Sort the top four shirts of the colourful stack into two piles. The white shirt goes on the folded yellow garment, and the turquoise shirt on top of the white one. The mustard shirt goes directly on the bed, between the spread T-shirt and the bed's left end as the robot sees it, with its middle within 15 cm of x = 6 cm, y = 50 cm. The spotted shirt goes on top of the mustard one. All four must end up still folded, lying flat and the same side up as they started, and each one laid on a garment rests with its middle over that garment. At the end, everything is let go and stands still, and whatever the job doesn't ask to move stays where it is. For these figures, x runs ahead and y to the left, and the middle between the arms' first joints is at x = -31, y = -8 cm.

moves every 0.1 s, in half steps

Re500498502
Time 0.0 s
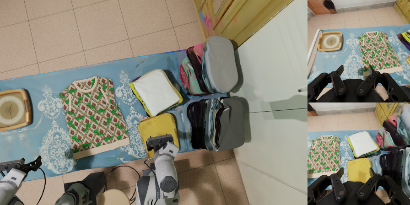C584 R507759231492588547599500517088e516712081 L328758199490588547599503515088e372713054

R501502504498496498500e499494506
R503504508499490494500e496484514
R506504515497486490500e493476523
R509504521496482487500e490470529
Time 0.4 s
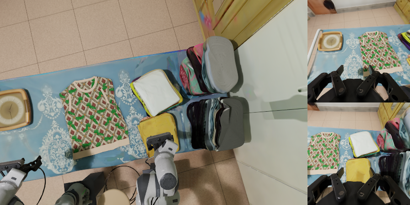C584 R507760233493589545596495526088e516709084 L328758199490588547599503515088e372713054

R511508526496478485500e489464537
R510510530494474485500e488460543
R510514532494470483500e488460547
R511514536492468481500e485458554
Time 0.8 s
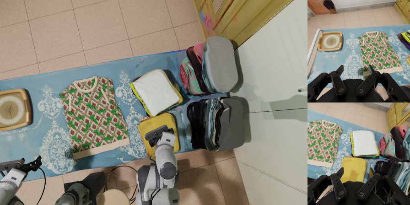C584 R509763239495592540588485546088e514701093 L328758199490588547599503515088e372713054

R513518540492466481500e484458560
R515524540490462481500e485458567
R515528542490458483500e486460573
R514532546490456483500e488462577
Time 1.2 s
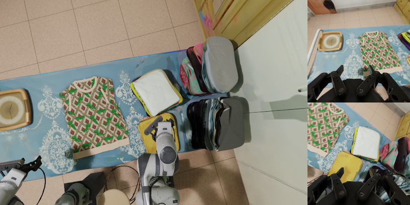C584 R512769247498595532567477571088e511693107 L328758199490588547599503515088e372713054

R514534548490456483500e487466583
R514540548488454484500e488470587
R514544548488452484500e490476589
R514550548488452486500e492480590
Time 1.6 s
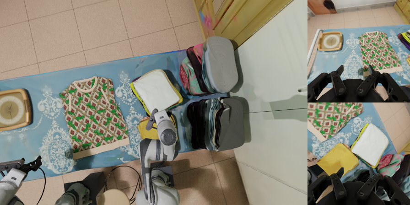C584 R515778257500597523534478591088e509687125 L328758199490588547599503515088e372713054

R512554546487454488500e492486588
R512556544487454490500e494492588
R513556542489454492500e495496586
R511558538489454492500e497502582
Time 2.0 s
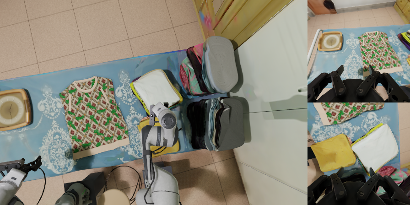C584 R517791265500599514498486599088e508686143 L328758199490588547599503515088e372713054

R512560534489456494500e500506579
R510558534489458494500e500510577
R510556530490462497500e501512571
R509554525492466499500e502514563
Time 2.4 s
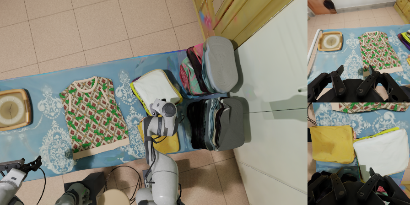C584 R519803271501600506468495595088e509688158 L328758199490588547599503515088e372713054

R507550521492468499500e503514555
R506546517492472499500e504514549
R504538515494476499500e503514541
R505530511496482501500e502510531
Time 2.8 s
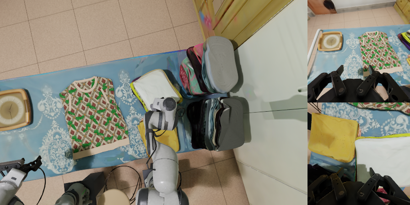C584 R520813274501600501450499586088e509690168 L328758199490588547599503515088e372713054

R505520509498488502500e501508522
R501512506498492500500e500506514
R499504504e499502506
hold
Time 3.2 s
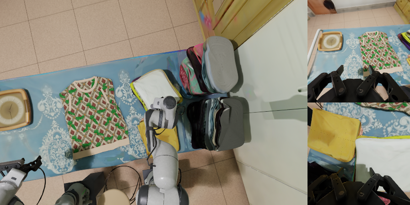C584 R521815275500600500446500584088e509691170 L328758199490588547599503515088e372713054

hold
hold
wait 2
R500506500500500500462
R498512500500500500462
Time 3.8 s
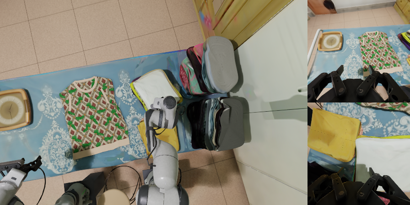C584 R521816275500600500446501584082e509691171 L328758199490588547599503515088e372713054

R498516502500502500464
R497516504500502500473
R500514502500500502482
R500512502502500502491
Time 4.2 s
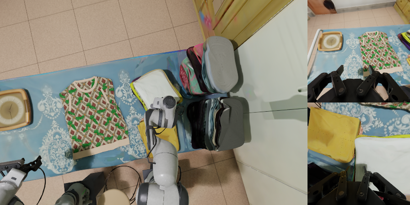C584 R521819275500600499446501584050e509692173 L328758199490588547599503515088e372713054

R500512502
R498512500
R498514500
R498512502
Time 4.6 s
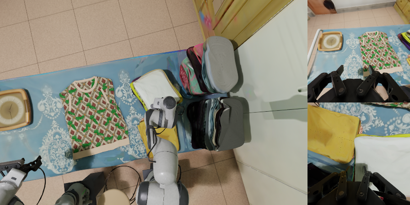C584 R521821275500600500446500584050e509693174 L328758199490588547599503515088e372713054

R498514502
R498514500
R498514500
R498514500
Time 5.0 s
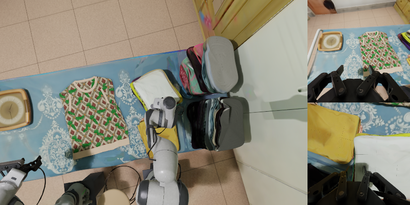C584 R521823275500600500446500584050e509693175 L328758199490588547599503515088e372713054

R498516500
R498516500
R498518500
R498520500
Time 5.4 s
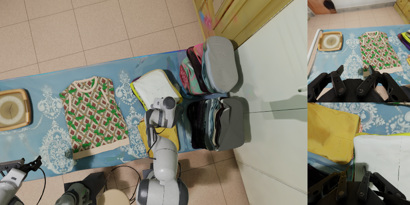C584 R521825275500600500446500584050e509694176 L328758199490588547599503515088e372713054

R500500500
R500500500
hold
R500504500
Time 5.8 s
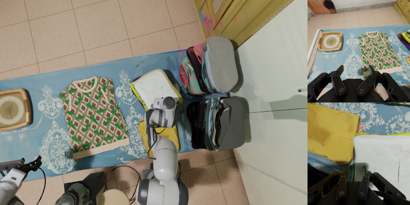C584 R521825275500600500446500584050e509694176 L328758199490588547599503515088e372713054

R500500500
R500494500
R500494500500500500460
R500496500500500500460
R500500498500500500460
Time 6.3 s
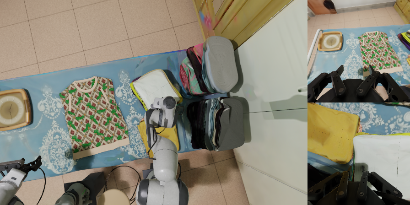C584 R521824276500600500446500584033e509694176 L328758199490588547599503515088e372713054

R501502496500500500463
R501502496500500500472
R501500496500500500481
R498500498500500500490
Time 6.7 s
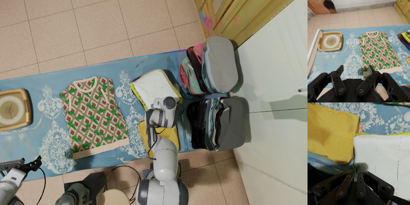C584 R521824276500600500446500584009e509693175 L328758199490588547599503515088e372713054

R498500498500500500491
R498462500500500500491
R498424502500500500491
R497386504
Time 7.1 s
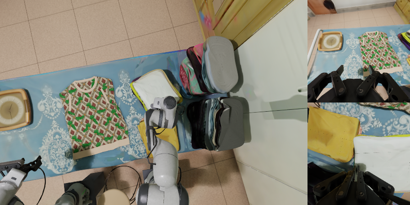C584 R520814276500600501446499584009e509692171 L328758199490588547599503515088e372713054

R497384506
R497438504
R500484502
R502510502
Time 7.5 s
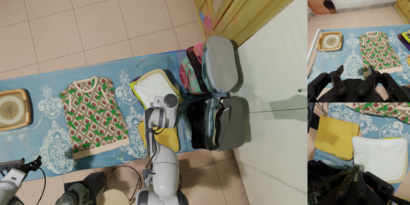C584 R520803276500600500446500584009e509689165 L328758199490588547599503515088e372713054

R501500504
R501492504
R500496502
hold
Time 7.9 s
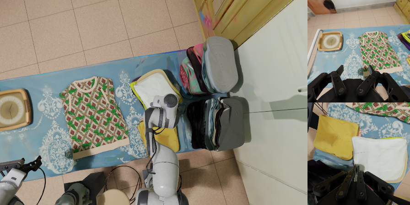C584 R520803276500600500446500584009e509690166 L328758199490588547599503515088e372713054

hold
hold
R499482480496502497491
R498464455491506495491
R495460435489506494491
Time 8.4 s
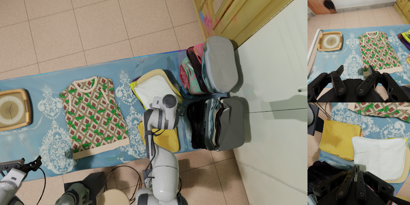C584 R520798270502600496449505586009e509688161 L328758199490588547599503515088e372713054

R493472429490506497491
R493486429492506497491
R496490453494502497491
R494492453494502497491
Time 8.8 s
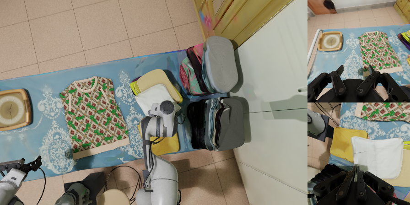C584 R519794258504599490452511587009e508686151 L328758199490588547599503515088e372713054

R496500441494504497491
R494498425494504497491
R495494447
R494500451494502497491
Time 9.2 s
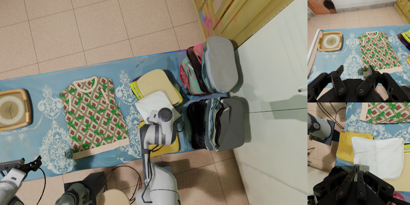C584 R518794246505599486454515588009e508685142 L328758199490588547599503515088e372713054

R495510443492504497491
R494508425492504497491
R495500449
R498508451496504497491
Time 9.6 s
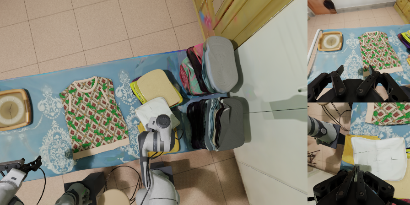C584 R517795235507598482456519588009e507686135 L328758199490588547599503515088e372713054

R497520445493506495491
R498526427491506495491
R498514451494502497491
R502518456494502497491
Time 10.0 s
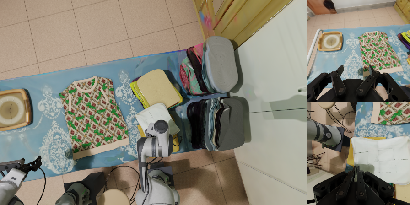C584 R517799223509597476460525588009e507686129 L328758199490588547599503515088e372713054

R505530450492506497491
R502540436490506497491
R502524458
R503528464496502497491
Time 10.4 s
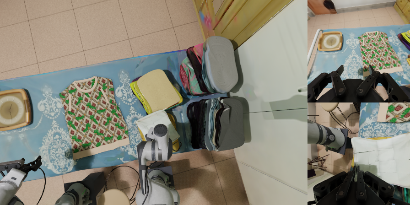C584 R517805213510595470464531588009e506687126 L328758199490588547599503515088e372713054

R506538456495504495491
R510552443493506495491
R504534466
R506532471496502499491
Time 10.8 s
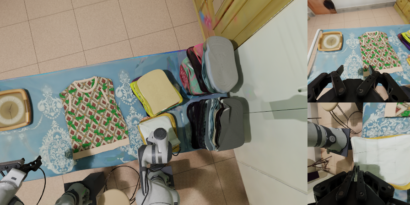C584 R519813204511593466468536588009e506687125 L328758199490588547599503515088e372713054

R507542465494504497491
R510560453492504497491
R506542471
R507538475496504497491
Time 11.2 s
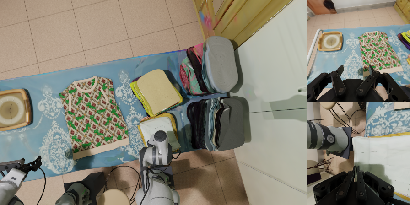C584 R520823196512591461471541587009e506686129 L328758199490588547599503515088e372713054

R510542471494504497491
R511554465494504497491
R507546475498504498491
R504520488
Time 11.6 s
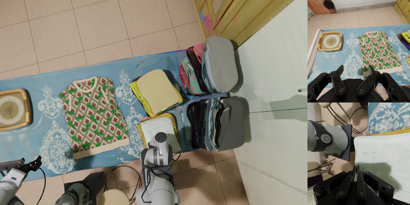C584 R522831190513590458474544586009e506686135 L328758199490588547599503515088e372713054

R506516489498500498491
R506518487
R504524484496502499491
R502520488
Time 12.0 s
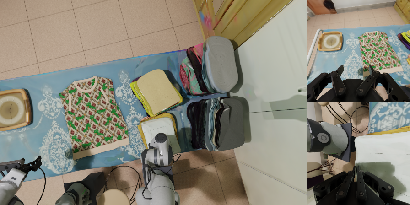C584 R522835188513589456475546585009e506685138 L328758199490588547599503515088e372713054

R503514492
R503514492500502498491
R503514490
R503516490498500500491
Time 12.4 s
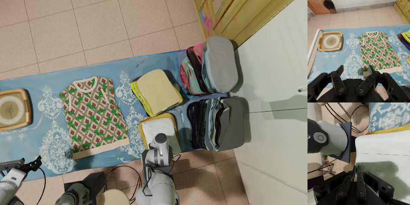C584 R523837186513589456476546585009e507685140 L328758199490588547599503515088e372713054

R503512492
R501506494
R500502498
hold
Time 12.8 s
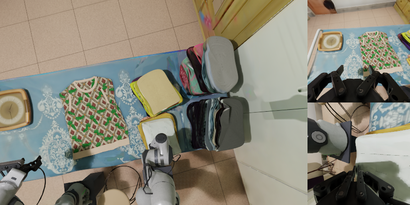C584 R523838186513588455476547585009e507685142 L328758199490588547599503515088e372713054

hold
R500500498500500500540
R500500498500500500540
R500498498500500500539
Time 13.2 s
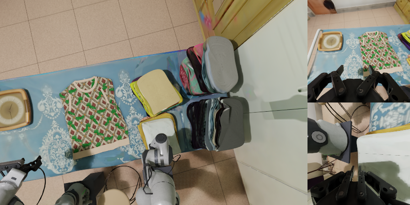C584 R523839185513588455476547585019e507685142 L328758199490588547599503515088e372713054

R500498500500500500530
R500494500500500500522
R500492500500500500513
R500470502504500501505
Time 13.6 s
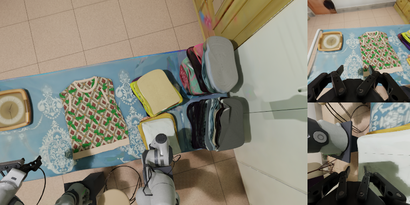C584 R523837186514588455476547585050e506686138 L328758199490588547599503515088e372713054

R500452502508500503500
R511430506513500506500
R523422511517502506500
R538424521515502506500
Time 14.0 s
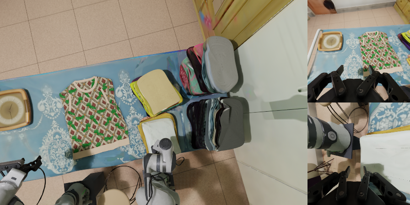C584 R527823188511593465475536590050e504689117 L328758199490588547599503515088e372713054

R543428524513500506500
R551436529510500503500
R552436531510500503500
R547446528510498503500
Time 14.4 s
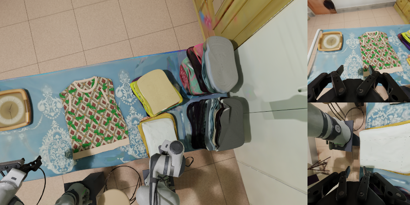C584 R538809195508596474474528593050e502692108 L328758199490588547599503515088e372713054

R541454526510500503500
R521478511
R506494503
R496504499
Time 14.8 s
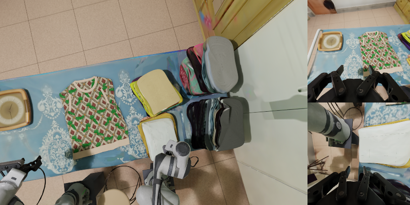C584 R542805197507597477474524594050e502693107 L328758199490588547599503515088e372713054

hold
hold
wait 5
L500498502e500498502
L501494508498498502500e495488509
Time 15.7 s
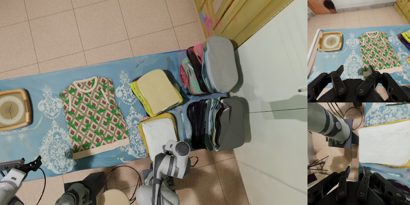C584 R541805197507597477474524594050e502692107 L328758199490588547599503515088e372713054

L502486518496498503500e489476521
L504480531493496507500e483462534
L507474541493494507500e480454544
L511470552491494509500e477448555
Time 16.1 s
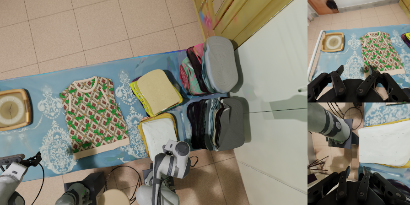C584 R541805197507597477474524594050e502692107 L329754206485589543598509517088e368706062

L518466565490496511500e475442569
L528464580492496513500e473440581
L540468592494494513500e474442591
L553472602494496513500e476446604
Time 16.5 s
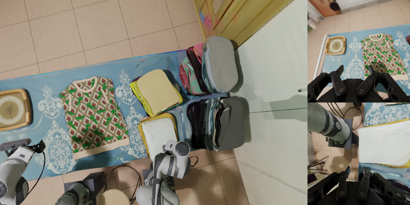C584 R541805197507597477474524594050e502692107 L337747223475589538596518519088e364694079

L570478614494498513500e480450618
L587484622498498514500e485458629
L606494627500498512500e490470636
L624504627503500510500e497482641
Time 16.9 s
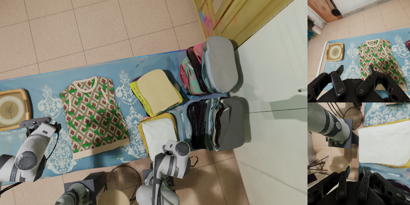C584 R541805197507597477474524594050e502692107 L354745245468587537595526519088e361686102

L640516628505500507500e507494648
L657530622508500503500e517510647
L671542611508500499500e525524647
L678552600509500495500e534538642
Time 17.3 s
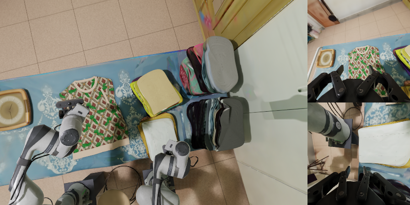C584 R541805197507597477474524594050e502692107 L392754273468585543595526519088e365689136

L682562589509498493500e540554636
L680572574510496489500e546566627
L678580560508494485500e553576614
L667584546506492483500e557584600
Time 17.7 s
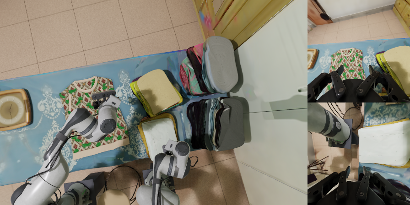C584 R541805197507597477474524594050e502692107 L431771287475585547596515523088e375703161

L653588534506490483500e557592588
L640592525504486482500e557598574
L625596517502484482500e559600560
L610594511502484482500e556600548
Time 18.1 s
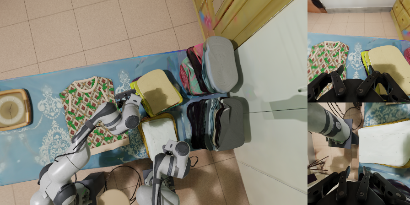C584 R541805197507597477474524594050e502692107 L460792291482586547594502533088e387723175

L590592506500482482500e550594535
L570588501500482486500e545588526
L559582500500482488500e542584518
L549576494499482490500e537574511
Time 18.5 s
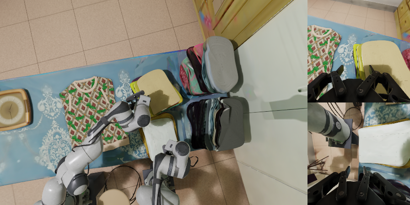C584 R541805197507597477474524594050e502692107 L475811290486588545589492545088e396740181

L533566494499486492500e530562504
L520552499499488494500e522548503
L514536498501490496500e514534500
L510518499e510522499
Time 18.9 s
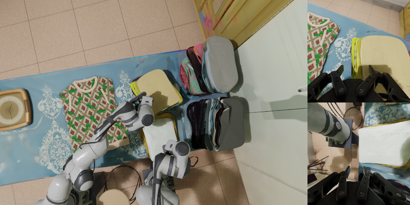C584 R541805197507597477474524594050e502692107 L479822289486589543585489552088e400750181

L504504499e504508499
hold
hold
hold
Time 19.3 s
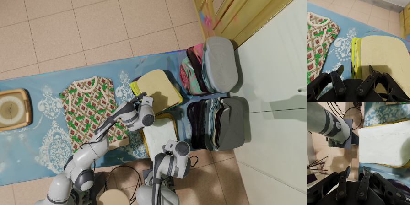C584 R541805197507597477474524594050e502692107 L479822290485589543584489552088e400751181

hold
hold
hold
L502506500498500498461
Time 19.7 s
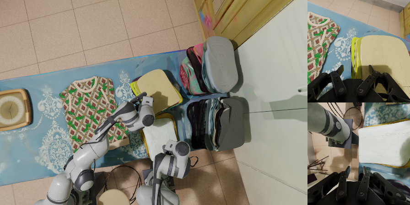C584 R541805197507597477474524594050e502692107 L479822289485589543584489552087e400751181

L506512501498500498461
L506516503498500498464
L507516505500500500474
L507512505500500500484
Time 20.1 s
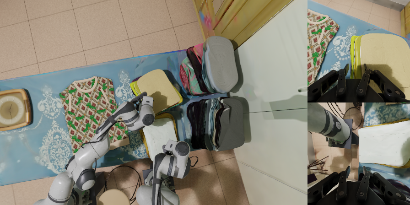C584 R541805197507597477474524594050e502692107 L480825290486590542584488552052e401754181

L507512505500500500494
L504508503
L502508502
L500508502
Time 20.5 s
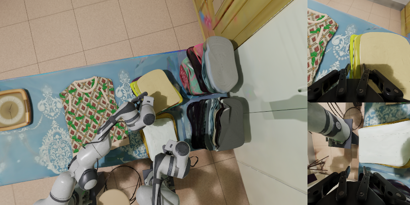C584 R541805197507597477474524594050e502692107 L481827290486590542584489552050e403756180

L502512502
L502514502
L502514502
L502516500
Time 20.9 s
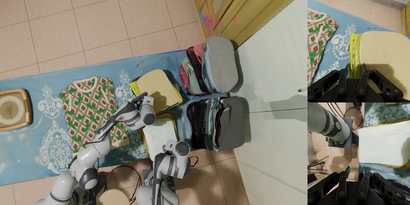C584 R541805197507597477474524594050e502692107 L481829290486590542584489552050e403757180

L502518500
L502518500
L502520500
L500500500
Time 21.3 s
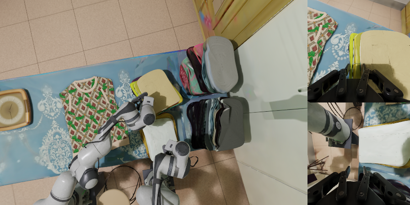C584 R541805197507597477474524594050e502692107 L481830290486590542584488552050e403758180

L500500500
hold
L500504500
L500494500
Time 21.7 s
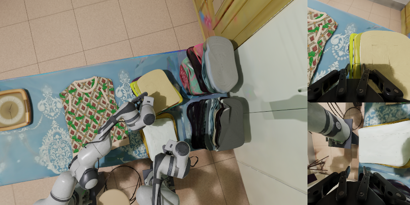C584 R541805197507597477474524594050e502692107 L481830290486590542584488552050e403758180

L500484500
L500484500500500500460
L500492498500500500460
L500502498498500500460
